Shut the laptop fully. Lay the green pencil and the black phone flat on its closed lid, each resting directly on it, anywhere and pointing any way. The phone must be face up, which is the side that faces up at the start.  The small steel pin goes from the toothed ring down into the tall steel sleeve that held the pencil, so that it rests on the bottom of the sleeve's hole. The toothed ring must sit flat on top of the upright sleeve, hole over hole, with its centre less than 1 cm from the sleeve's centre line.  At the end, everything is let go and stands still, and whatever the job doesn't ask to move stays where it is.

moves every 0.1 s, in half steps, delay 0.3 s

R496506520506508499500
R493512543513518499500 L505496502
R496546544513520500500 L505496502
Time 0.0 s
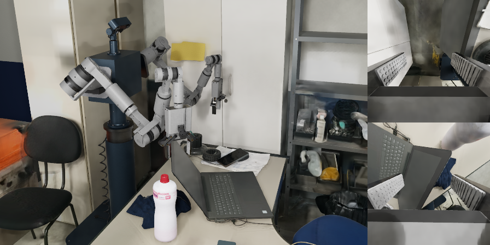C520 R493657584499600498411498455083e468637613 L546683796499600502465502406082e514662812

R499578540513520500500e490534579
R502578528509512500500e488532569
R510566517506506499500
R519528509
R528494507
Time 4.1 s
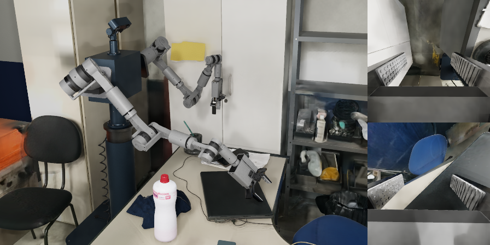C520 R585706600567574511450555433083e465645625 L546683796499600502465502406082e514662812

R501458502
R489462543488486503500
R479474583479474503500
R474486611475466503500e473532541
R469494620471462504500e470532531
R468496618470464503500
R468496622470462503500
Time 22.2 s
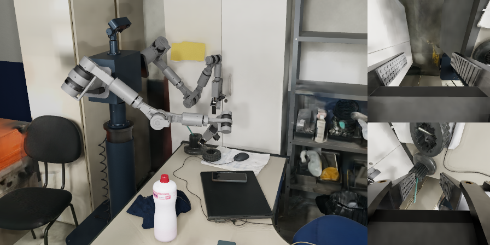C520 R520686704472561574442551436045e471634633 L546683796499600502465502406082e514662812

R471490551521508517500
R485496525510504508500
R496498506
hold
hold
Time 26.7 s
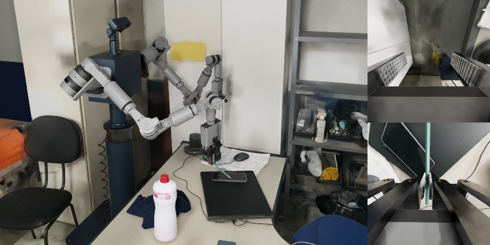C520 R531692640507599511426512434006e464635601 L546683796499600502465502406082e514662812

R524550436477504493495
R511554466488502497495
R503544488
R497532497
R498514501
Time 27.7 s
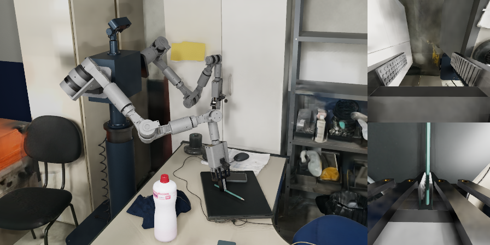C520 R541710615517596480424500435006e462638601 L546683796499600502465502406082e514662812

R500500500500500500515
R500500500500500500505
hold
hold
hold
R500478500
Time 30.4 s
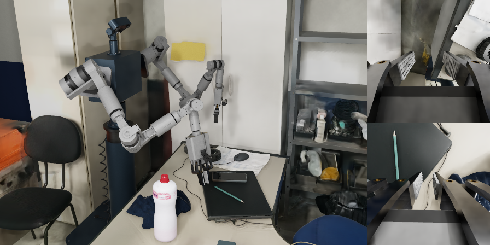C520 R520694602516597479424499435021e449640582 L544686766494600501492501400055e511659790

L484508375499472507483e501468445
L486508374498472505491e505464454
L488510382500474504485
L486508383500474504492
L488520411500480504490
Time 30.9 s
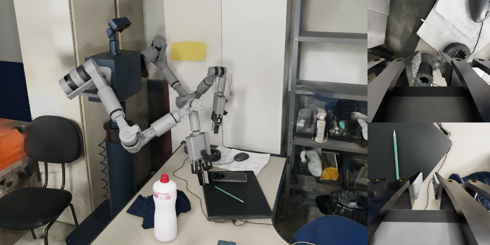C520 R520694602516597479424499435021e449640582 L540689733489599498520500402029e509653773

L488532440499488503500e507486492
L492542473e508502512
L496546495
L497528503
L496506502
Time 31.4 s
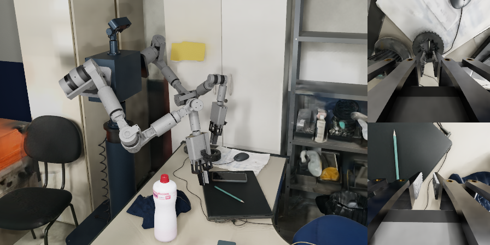C520 R520694602516597479424499435021e449640582 L536695708486599494537500407014e508647763

hold
hold
L500512500502504499500
L497524499502506499500
L496526500
L496522500e519500522
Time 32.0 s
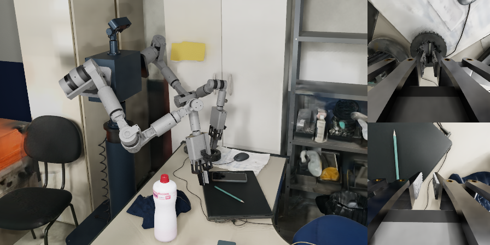C520 R520694602516597479424499435021e449640582 L536700709487599495537501407014e508648766

L496522500e525498526
L502522504
L500522500
L497524499
L496524500e517498518
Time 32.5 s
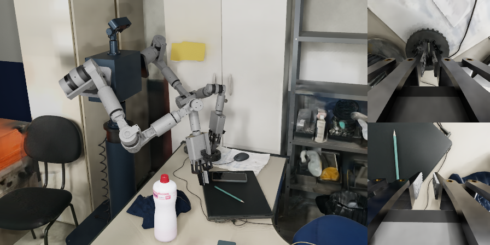C520 R520694602516597479424499435021e449640582 L535706708487599496535501406014e510649769

L496524500e521496521
L500514504502502499486
L501504502501502502486
L500500500500500500493
hold
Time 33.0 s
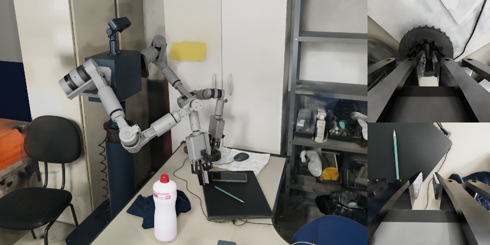C520 R520694602516597479424499435021e449640582 L534711707487599496534501406010e511650772

hold
hold
hold
hold
hold
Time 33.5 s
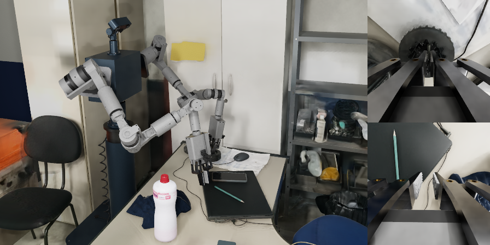C520 R520694602516597479424499435021e449640582 L534712707487599496534501406004e512649772

hold
L502482499
L506462499
L511444499
L512436501e539464504
L497430508501500493496e533472509
L490428520507498486496
L457430535510494478496
L433432551510494469496
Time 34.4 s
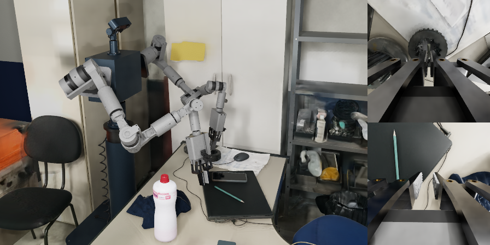C520 R520694602516597479424499435021e449640582 L535700709487599497535502406004e516645772

L420456556511496471496e478522501
L418472556510496473496e478518499
L441482545508498479496
L458488528505498487496
L478494515504498494496
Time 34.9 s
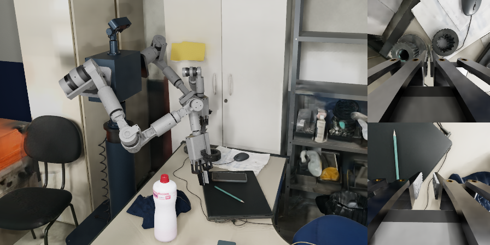C520 R520694602516597479424499435021e449640582 L521683721510599507542502409004e513647771

L492500502e510492502
Le516490506
L503498501
hold
hold
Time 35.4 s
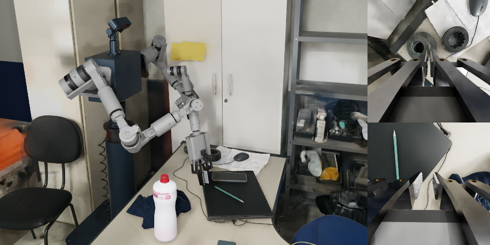C520 R520694602516597479424499435021e449640582 L513682726518598510543502410004e509649770

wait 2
L503510516504502489496
L504520533509502481496
L503528545511500475496
L504532547512500473496e514504526
L501534530509502485496e524494524
L505530515506502493496
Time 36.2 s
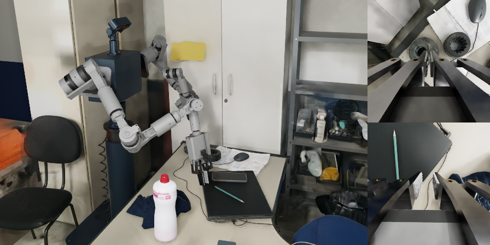C520 R520694602516597479424499435021e449640582 L514684731528595514542500409004e510650772

L503530505
L501532502
L501518502e511496510
L499504503e511492504
hold
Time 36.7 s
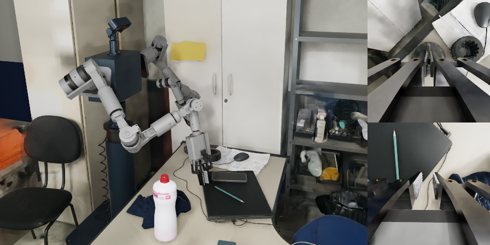C520 R520694602516597479424499435021e449640582 L515692736538591518542500409004e512652777

hold
L500500500500500500514
L500500500500500500508
L500500500500500500507
hold
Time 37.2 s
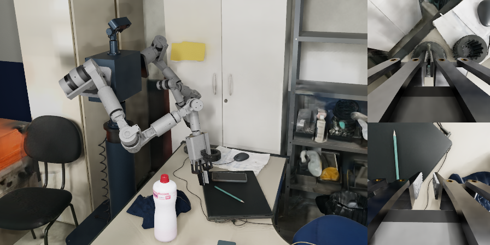C520 R520694602516597479424499435021e449640582 L515694736538591519542501409004e513651778

hold
hold
hold
hold
hold
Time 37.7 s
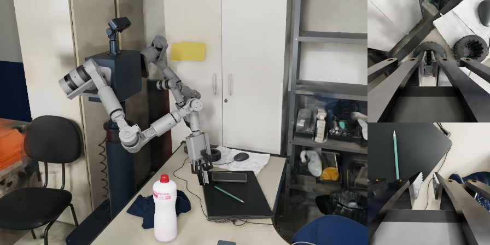C520 R520694602516597479424499435021e449640582 L515694736538591519542501409010e513651778

hold
L500480500
L500460500
L524456476496514511513
L547462454495528522513
L570490446495534531524e578436537
L574520440493542536517e571444549
L572542451494540534519
L560558459495536533511
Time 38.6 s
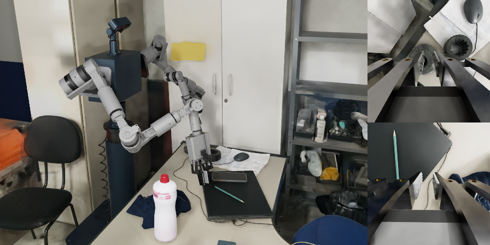C520 R520694602516597479424499435021e449640582 L520686729529595511527503404022e520644778

L542548472496526524510
L529532482497516517506
L515516493500510509500
L506504499
hold
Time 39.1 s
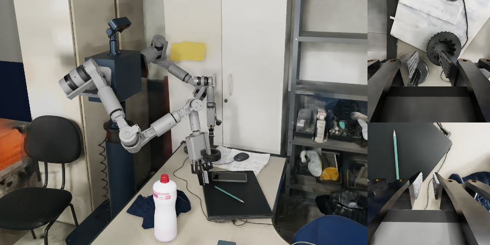C520 R520694602516597479424499435021e449640582 L535698718502600501494501400043e530637786

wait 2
L496518502
L495536503
L495546503
L496548502
L499546503
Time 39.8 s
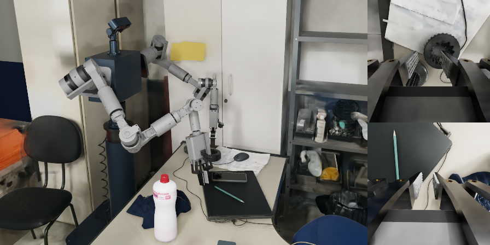C520 R520694602516597479424499435021e449640582 L536701717500600500491500400044e530637786

L499544503
L499526503500498500460
L498508501500498500460
L500500500500500500465
L500500500500500500477
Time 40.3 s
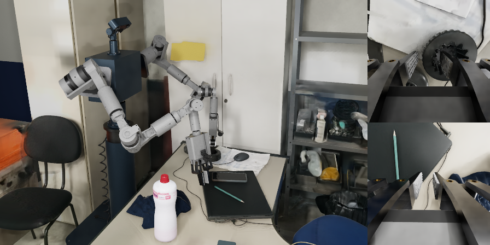C520 R520694602516597479424499435021e449640582 L536712718500600500491500400039e527641788

L500500500500500500477
L500500500500500500477
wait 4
L500482500
L500462500
L498442501500502500490
L498426501
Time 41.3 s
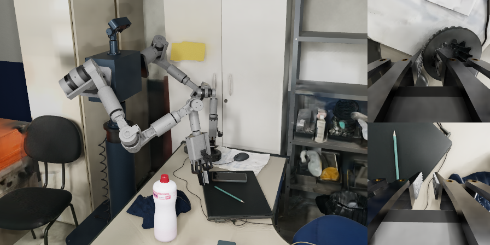C520 R520694602516597479424499435021e449640582 L536713718500600501492501400023e527641788

L494410511499508498490
L488400521499514498490
L471412542497518499490
L457426564497522499490e508504532
L446466580498522501490e494530545
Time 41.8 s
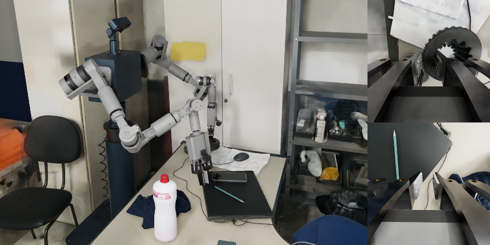C520 R520694602516597479424499435021e449640582 L533695721499600502487502401023e531637788

L441500582498518501490
L449514570500514500490
L463514554500510500490
L480520529
L492530512
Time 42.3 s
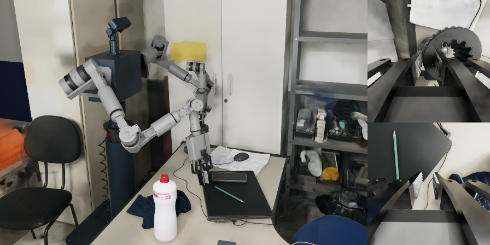C520 R520694602516597479424499435021e449640582 L520684739500600502469502405023e532639797

L497524503e482524508
L499514503e484520503
L499510498
L499508498
L500504500
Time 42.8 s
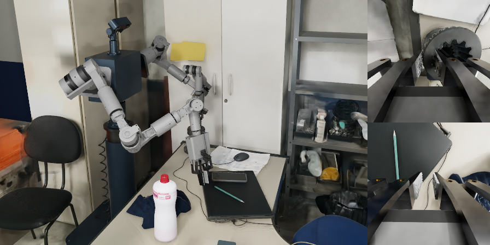C520 R520694602516597479424499435021e449640582 L518690745500600502466502406023e529645804

hold
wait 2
L499500498500500500519
L500500500500500500519
L500500500500500500518
L500500500500500500508
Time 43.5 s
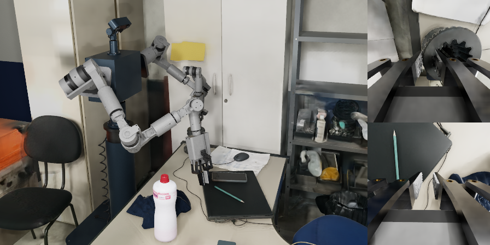C520 R520694602516597479424499435021e449640582 L517691745500600502466502406024e528646804

hold
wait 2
L500480500
L500460500
L507442506
L511430515
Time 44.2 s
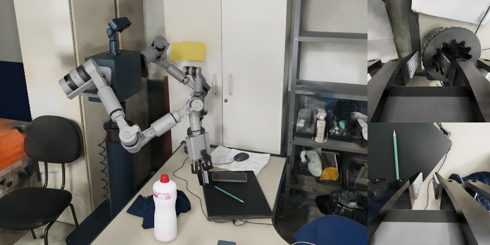C520 R520694602516597479424499435021e449640582 L517690745500600502466502406040e528646804

L531444548e514486520
L550462580e511498561
L553472592
L553474590
L539482566
